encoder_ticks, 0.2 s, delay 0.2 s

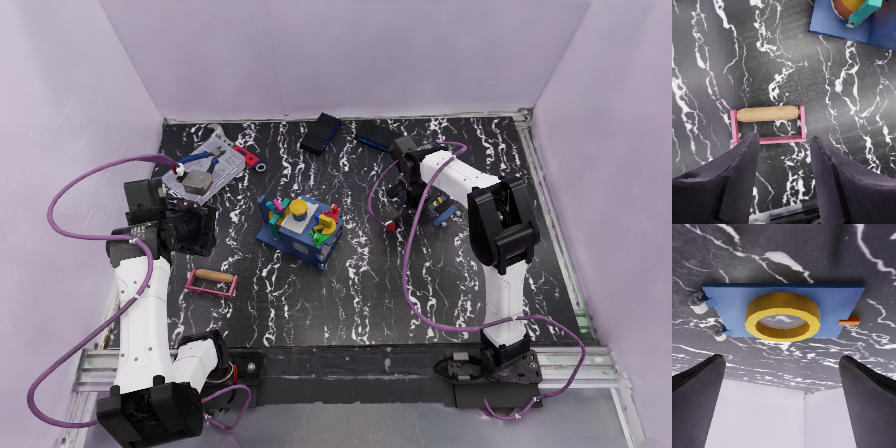R joints 23 120 90 -56 14 -106, 418 -209 55, 16 -21 -96, 79 62 0, 85. L joints 13 55 59 -58 17 21, 228 315 205, 62 -17 -77, -26 -97 0, 36. Camera -178 29 962, 50 1 -87, -1 -100 -1
2308,3412,3072,1412,2211,847,85,2192,2673,2720,1393,2244,2292,36

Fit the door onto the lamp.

2308,3415,3065,1422,2210,845,86,2192,2673,2720,1393,2244,2292,36
